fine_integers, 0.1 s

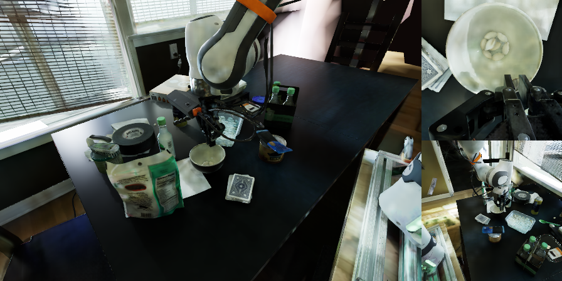R 528 87 85, -5 1 -100, 95 -31 -5, 13. Camera 192 502 480, 51 -63 -59, -79 -61 -4
52814,8661,8533,-25108,-18228,447,1325

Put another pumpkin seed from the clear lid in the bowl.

52256,10999,8209,-24994,-18977,-24,0
